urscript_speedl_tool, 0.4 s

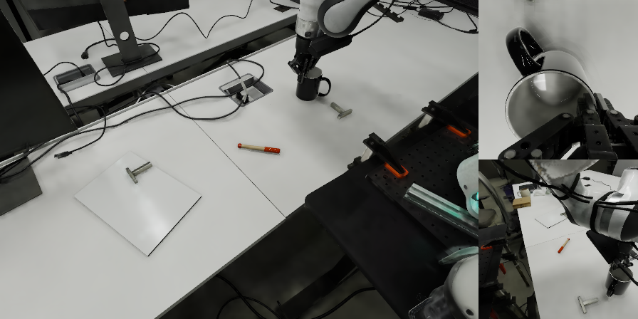R 201 550 808, 0 100 0, -86 0 -52, 6. Camera 633, -3 77 63, 100 3 0

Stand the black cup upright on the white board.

speedl(in_tool([0.000, 0.000, -0.099, 0.00, 0.00, 0.00]), a=5)
rq_move(254)
